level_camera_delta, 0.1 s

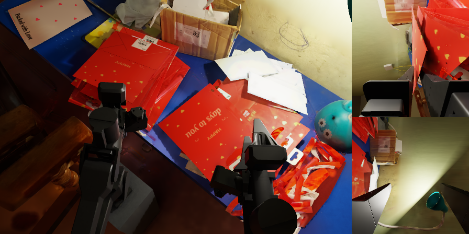R 152 567 220, 2 2 100, 0 -100 2, 84. L -157 715 396, -2 27 96, -10 96 -27, 8. Camera 875, 0 91 41, 100 0 0

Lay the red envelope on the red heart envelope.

R500500500500500500499 L500514499495499499515
